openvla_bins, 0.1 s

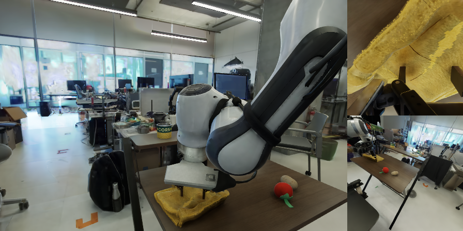R 60 243 541, 4 88 48, -99 -5 16, 62. Camera 355, 2 -98 -17

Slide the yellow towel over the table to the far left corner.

125 126 140 128 128 128 172
